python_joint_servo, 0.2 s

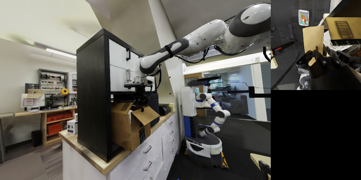R joints -14 25 19 -88 -7 116 99, 697 30 264, 6 4 -100, 100 -6 6, 42. Camera 380 524 370, 57 -82 5, -82 -57 -5
arm.servo_j([-0.246, 0.435, 0.340, -1.537, -0.120, 2.025, 1.733])
arm.gripper.move(0.042)

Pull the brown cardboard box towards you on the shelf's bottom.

arm.servo_j([-0.233, 0.429, 0.327, -1.591, -0.163, 2.087, 1.750])
